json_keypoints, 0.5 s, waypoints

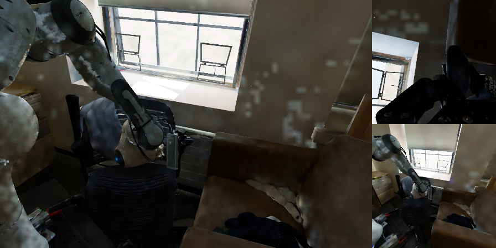R 688 64 278, 98 -15 -16, -19 -22 -96, 26. Camera 17 -418 807, 71 53 -47, 62 -78 7
{"arm": {"points": [571.2, 82.3, 297.3, 692.7, 69.6, 300.1, 683.9, 59.4, 256.1]}}

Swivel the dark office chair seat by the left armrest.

{"arm": {"points": [571.1, 83.5, 296.8, 696.4, 76.1, 318.4, 680.2, 57.1, 236.6]}}
